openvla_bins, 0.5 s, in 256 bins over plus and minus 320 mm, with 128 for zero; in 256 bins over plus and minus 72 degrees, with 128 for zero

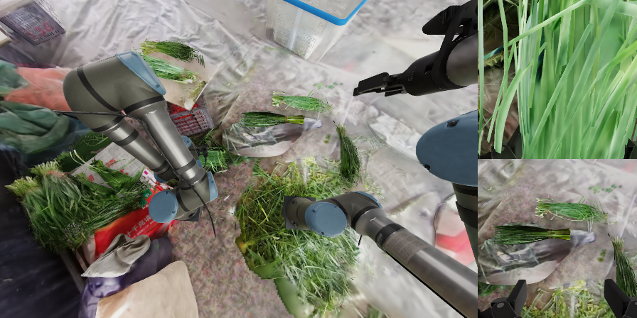R 387 -196 394, 3 -20 98, 100 3 -3, 88. L -282 -1 963, 1 28 96, 14 95 -27, 87. Camera 946, -2 -28 -96

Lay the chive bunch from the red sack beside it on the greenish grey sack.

128 128 128 128 128 128 255 128 128 129 128 128 128 242
